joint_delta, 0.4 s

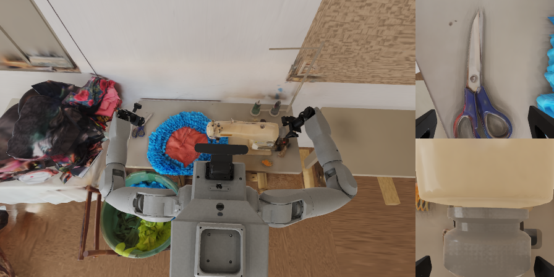R joints -32 -64 36 81 -3 -6 86, 557 -451 191, -4 42 -91, 100 -1 -5, 86. L joints 17 47 -9 -73 3 48 51, 659 516 118, 43 -20 -88, -44 -90 -1, 76. Camera -185 41 1474, 47 0 -88, 2 -100 1

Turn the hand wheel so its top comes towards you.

R486496537497482505472501 L500500500500500500500501
